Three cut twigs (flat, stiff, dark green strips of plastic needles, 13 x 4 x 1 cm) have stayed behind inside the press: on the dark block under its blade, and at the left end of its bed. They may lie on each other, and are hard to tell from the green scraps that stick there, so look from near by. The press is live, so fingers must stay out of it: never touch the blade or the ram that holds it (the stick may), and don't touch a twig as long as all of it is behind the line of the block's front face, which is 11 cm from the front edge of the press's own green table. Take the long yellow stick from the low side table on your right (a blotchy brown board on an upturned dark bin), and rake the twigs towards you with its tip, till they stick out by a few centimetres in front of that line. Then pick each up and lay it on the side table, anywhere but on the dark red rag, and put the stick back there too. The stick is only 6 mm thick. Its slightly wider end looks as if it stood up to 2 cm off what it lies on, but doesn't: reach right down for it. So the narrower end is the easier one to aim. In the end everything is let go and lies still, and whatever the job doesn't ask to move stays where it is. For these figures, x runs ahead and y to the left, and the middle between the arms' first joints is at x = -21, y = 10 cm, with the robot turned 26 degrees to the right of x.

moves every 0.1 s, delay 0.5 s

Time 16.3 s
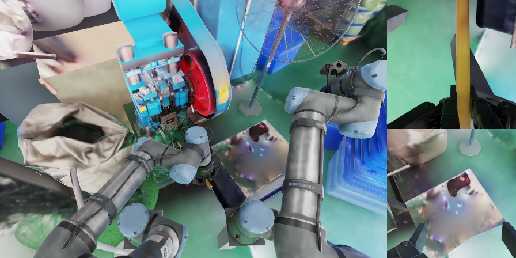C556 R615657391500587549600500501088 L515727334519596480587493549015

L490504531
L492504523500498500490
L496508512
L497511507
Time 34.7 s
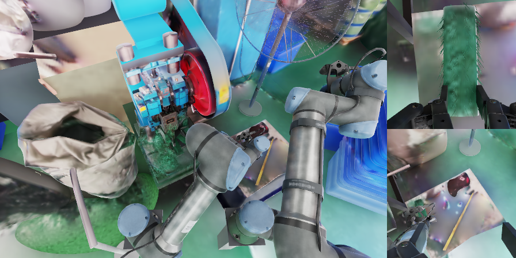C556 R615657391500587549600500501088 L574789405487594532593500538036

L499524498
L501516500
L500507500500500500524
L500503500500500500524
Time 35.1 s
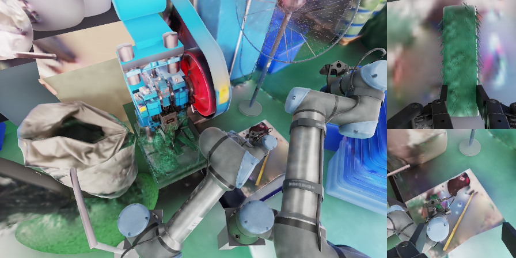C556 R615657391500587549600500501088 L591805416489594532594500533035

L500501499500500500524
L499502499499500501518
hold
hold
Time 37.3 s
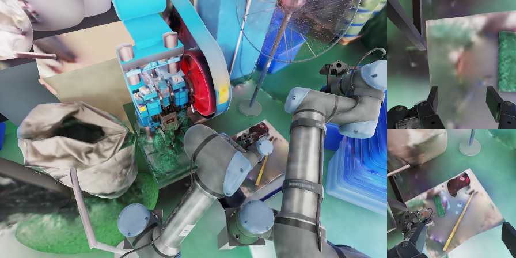C556 R615657391500587549600500501088 L566779398481591537591502541059

L432488519510483506500
L434491524510482506500
L444496525509484505500
L452498521507486504500
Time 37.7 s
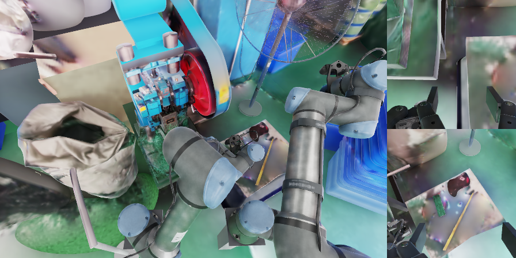C556 R615657391500587549600500501088 L544765389473587542586503550059

L469499514505491503500
L479499509503494502500
L492499503
L496500502
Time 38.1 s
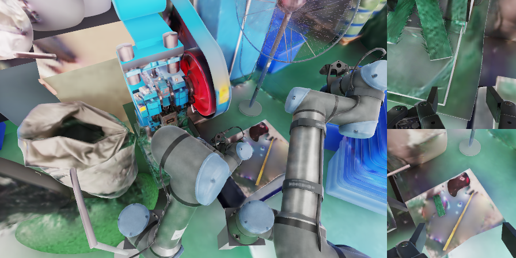C556 R615657391500587549600500501088 L520761395457579544574502568059

L500499500
hold
L498502502
L495506504
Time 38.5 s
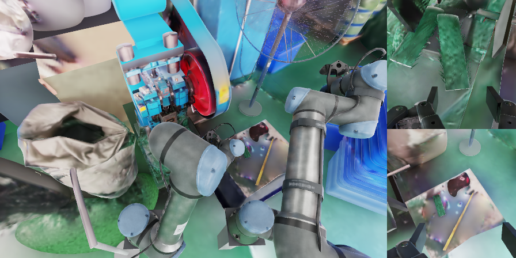C556 R615657391500587549600500501088 L509761400450575543566500575059

L488515509
L482522513500501501500
L482523513500501501495
L485520511500501500495
L491513508500500500495
L493510506
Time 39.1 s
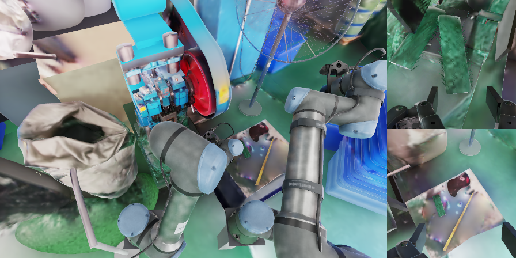C556 R615657391500587549600500501088 L507762401450575543565500576059

L497505503
L498502502
L500500500500500500479
L500500500500500500479
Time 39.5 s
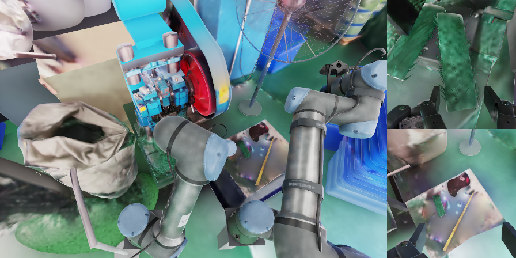C556 R615657391500587549600500501088 L501770405450574544566500575055

L500500500500500500480
L500500500500500500493
L500500500500500500493
L500500500500500500493
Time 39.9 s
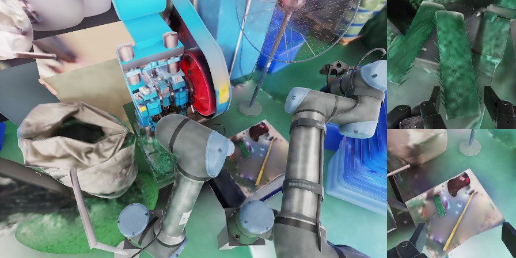C556 R615657391500587549600500501088 L500772406450574544566500575054

L503497497500500500487
L507495494
L516488485
L523483479
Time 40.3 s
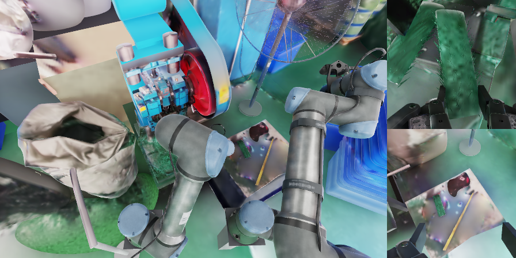C556 R615657391500587549600500501088 L500772406450574544566500575040

L536480465
L543481457
L551485452500502499490
L552489455499504499490
L556498472497512497490
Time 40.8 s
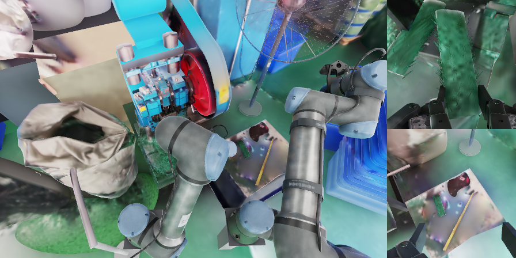C556 R615657391500587549600500501088 L503770402449574543566501575040

L557504488495519495490
L558513507492525494490
L557519514491527494490
L555528522492524495490
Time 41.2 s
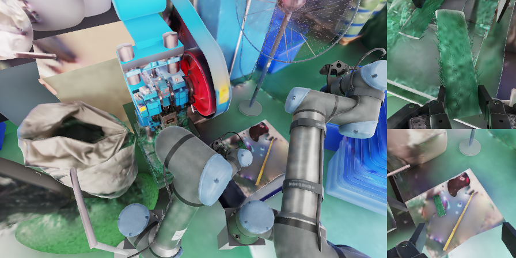C556 R615657391500587549600500501088 L519764387450575544567501574040

L552535525494521496490
L549545529496514498490
L546551531497511499490
L544556532498508499490
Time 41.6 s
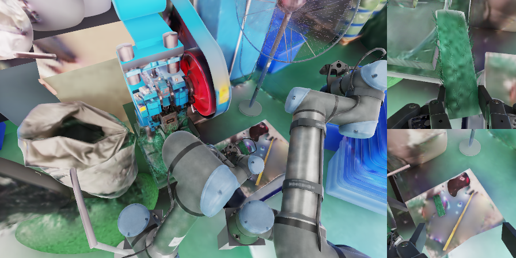C556 R615657391500587549600500501088 L540766384466581549583501556040

L544557532498508499490
L539554529498507499490
L534551526498506500490
L519542515499503500490
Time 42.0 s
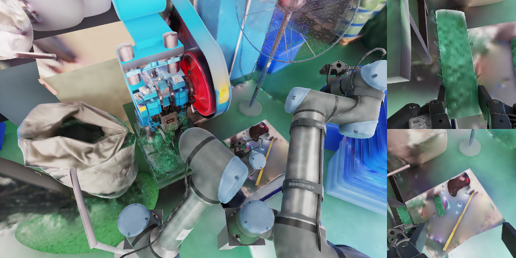C556 R615657391500587549600500501088 L559780394482585549594500534040

L508535507
L500522500
L500515500
L500506500500500500518
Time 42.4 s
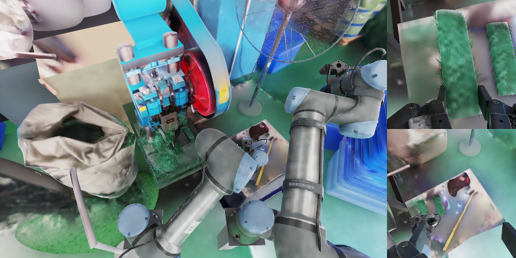C556 R615657391500587549600500501088 L574800405487587548597500525040

L500503500500500500518
L501500501500500500518
L501500501500500500508
hold
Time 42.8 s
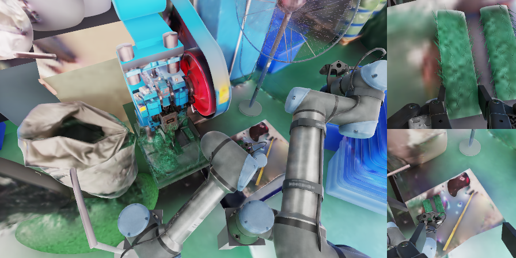C556 R615657391500587549600500501088 L577811408488587548597500523040

hold
hold
L500495499
L500490499
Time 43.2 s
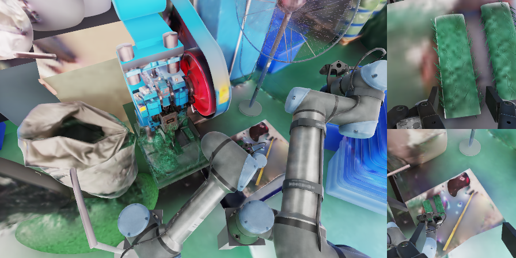C556 R615657391500587549600500501088 L577812408488587548597500523058

L501475498
L502463498
L491451490
L479447484501498499500
L464445475501497500500
L458445472501496500500
L452447469501496500500
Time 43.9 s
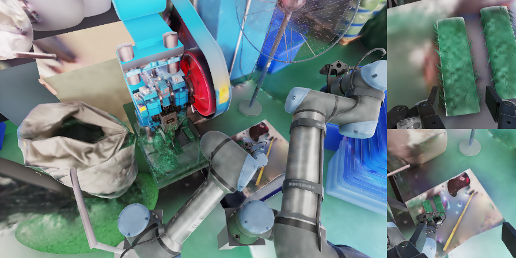C556 R615657391500587549600500501088 L577808407488587547597501523058

L451447470502496500500
L448452474502496500505
L446455478502496500505
L442463484502495500505
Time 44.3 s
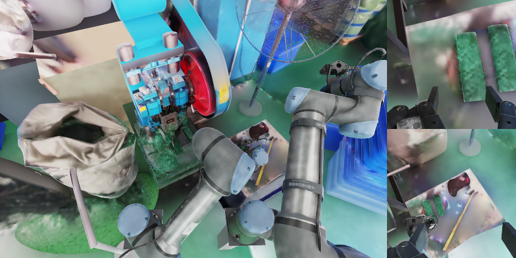C556 R615657391500587549600500501088 L568790400487587547597501525058

L440466488503495500500
L436474494504495501500
L433477497504495501500
L428485503504495501500
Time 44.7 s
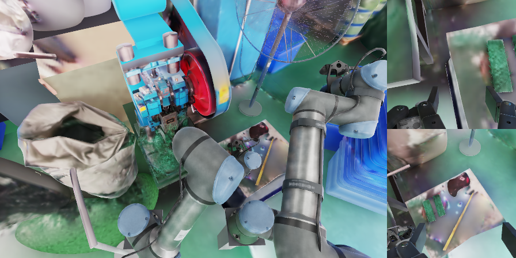C556 R615657391500587549600500501088 L550772389484586548595501530060

L426488506504495501500
L427492509505495502500
L431492509505495502500
L443494508504496501500
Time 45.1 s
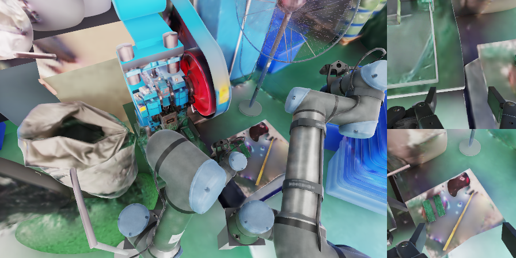C556 R615657391500587549600500501088 L528761384480584550593501536063

L453495506503497500500
L470496504
L479497503501499501500
L492498502
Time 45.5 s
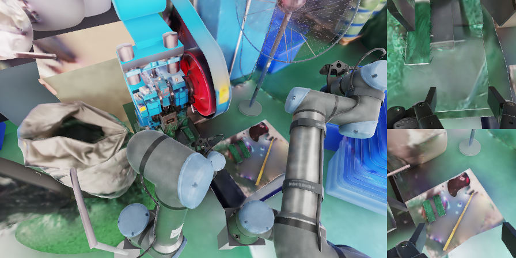C556 R615657391500587549600500501088 L501758386475581553591501542063

L497498501
hold
hold
hold
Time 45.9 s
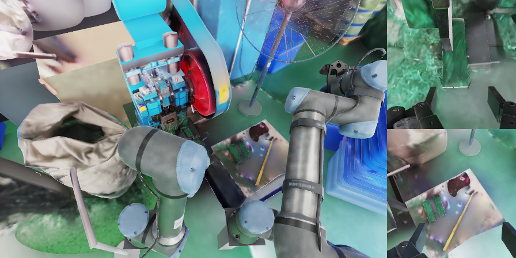C556 R615657391500587549600500501088 L485757387472579554589500545063

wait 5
L498504502
L497508505
L494518511
L492525515
L491526516
L492522513
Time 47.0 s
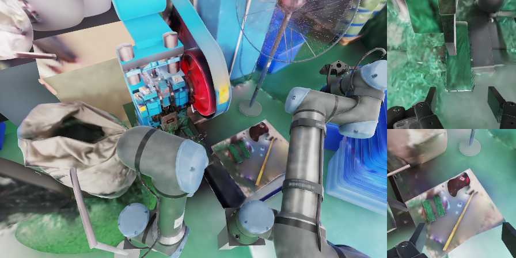C556 R615657391500587549600500501088 L484756388472579554589501546063

L494515509
L496512507
L498506504
L499503502
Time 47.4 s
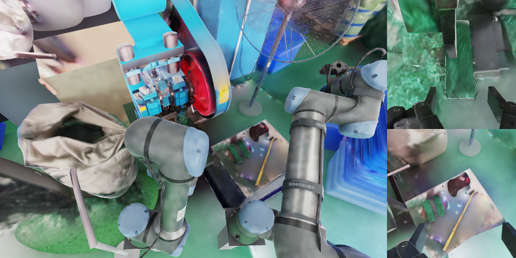C556 R615657391500587549600500501088 L481762392472579555589501546063

L500501500500500500471
L500501499500500500471
L500501499500500500472
L499501499500500500489
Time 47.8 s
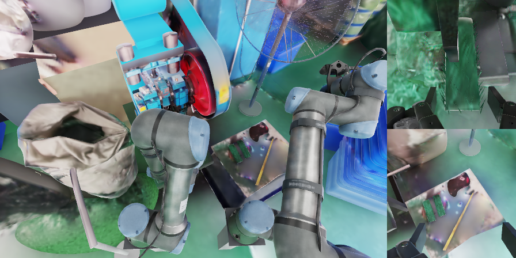C556 R615657391500587549600500501088 L479767395472579554589501546063

L500501500500500500495
L500501500500500500495
L500500500500500500495
hold
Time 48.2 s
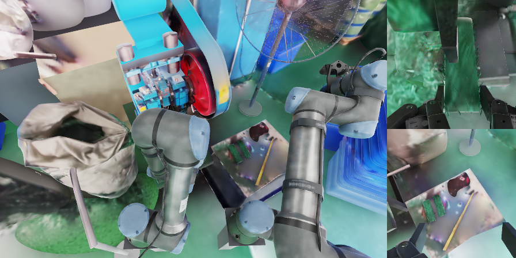C556 R615657391500587549600500501088 L479768396472579555589500546042

L503500496500500500488
L506500491
L515499479
L522497471
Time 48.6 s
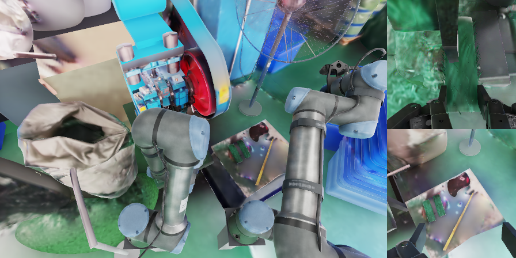C556 R615657391500587549600500501088 L479768395472579555589500546038

L535495464
L544494462
L559490468
L568487476
L575487490500500499490
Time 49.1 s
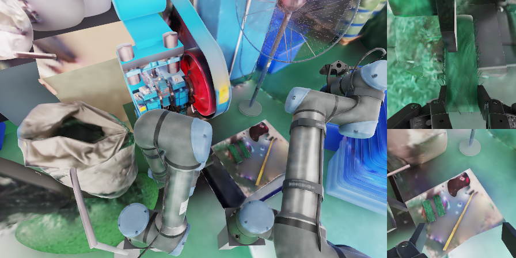C556 R615657391500587549600500501088 L483768391472579555589501546038

L576490496498501498490
L576497510496502497490
L575504517494503497490
L568518524495504498490
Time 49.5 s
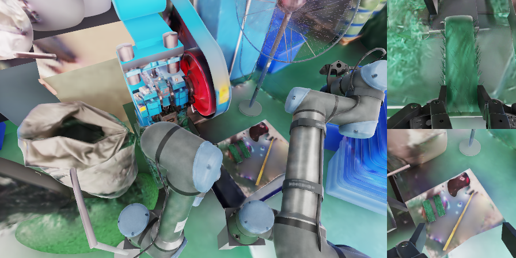C556 R615657391500587549600500501088 L500766379471579554589501546038

L562527525497504499490
L549544525500504500490
L541554526502504501490
L533565525504505501490
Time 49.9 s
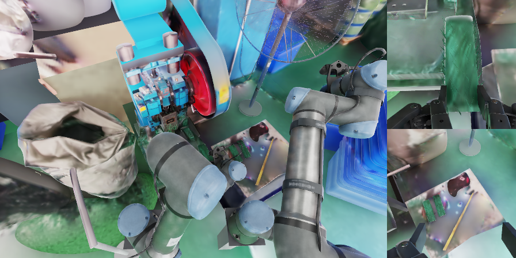C556 R615657391500587549600500501088 L528763379474581552590500544038

L531567526505505502490
L526566523504504502490
L523562521504504502490
L513549512502502501490
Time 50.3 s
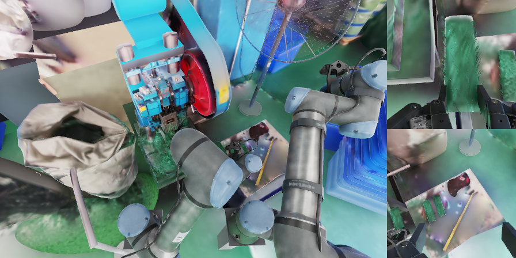C556 R615657391500587549600500501088 L549774389478583551592500540038

L506538504
L500522499
L501515500
L500506500500500500520
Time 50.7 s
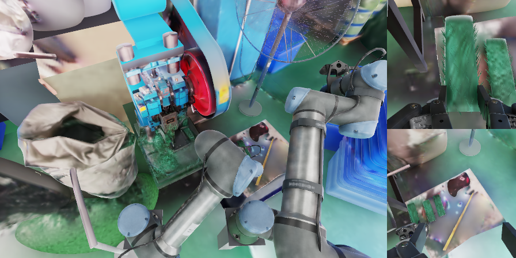C556 R615657391500587549600500501088 L560798398479580556594500535038

L500503500500500500520
L500500500500500500520
L500500500500500500510
hold
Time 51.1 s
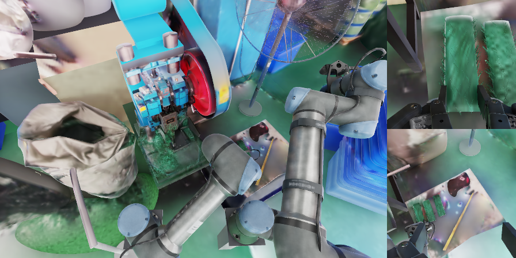C556 R615657391500587549600500501088 L562811400479579558594501533038

hold
L501494498
L501488497
L503469493500500500515
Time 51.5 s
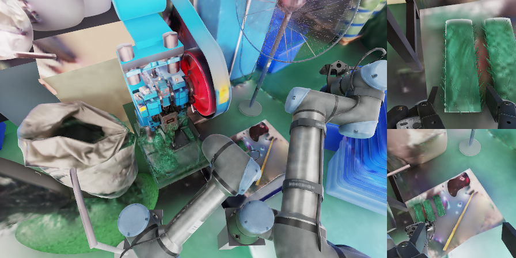C556 R615657391500587549600500501088 L562812400479579558594501533058

L505455491501500499515
L506445488501501499526
L505447488500500500513
L504459491500500500514
L503472494
L501487498
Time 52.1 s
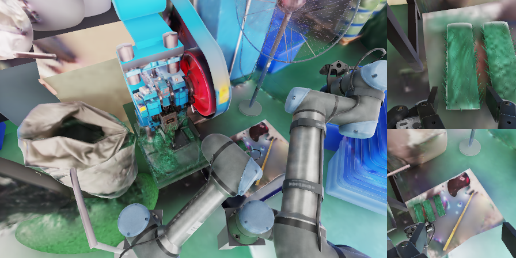C556 R615657391500587549600500501088 L562806399479579557594501533065

L501493499
L501498500
hold
hold
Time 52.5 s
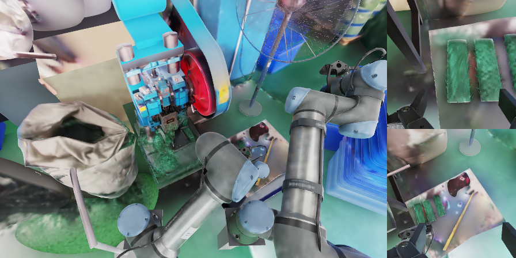C556 R615657391500587549600500501088 L564790395479579558594501533086

hold
hold
hold
hold
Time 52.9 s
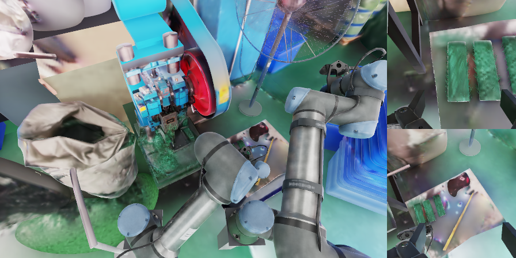C556 R615657391500587549600500501088 L564788395479579558594500533087

hold
hold
hold
hold
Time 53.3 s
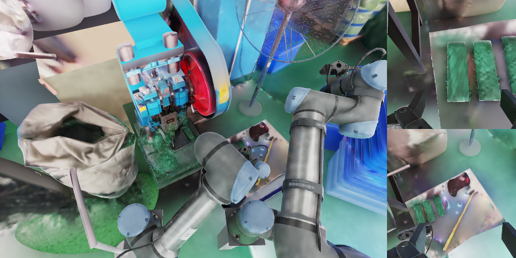C556 R615657391500587549600500501088 L564787395479579558594500533087

hold
hold
hold
hold
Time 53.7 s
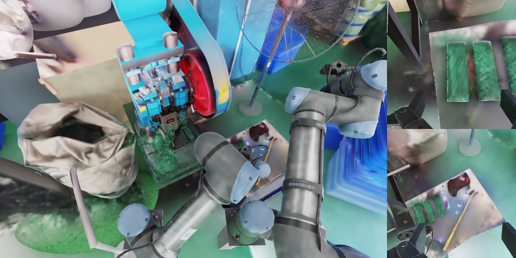C556 R615657391500587549600500501088 L564787395479579558594500533087

hold
hold
hold
